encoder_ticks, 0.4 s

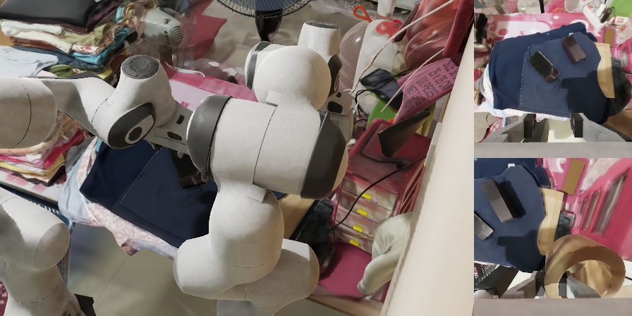R joints 10 -18 -17 -141 -6 110 50, 378 -282 296, -25 2 -97, -13 -99 1, 15. L joints -16 -34 -22 -162 -10 141 28, 313 17 287, 23 -4 -97, -21 -98 -1, 43. Camera -580 -341 1228, 68 15 -72, 22 -98 0
2165,1846,1855,439,1983,3294,2614,15,1863,1657,1801,208,1938,3652,2372,43

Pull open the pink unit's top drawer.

2169,1966,1850,611,2026,3227,2573,8,1870,1764,1701,271,1951,3740,2293,43
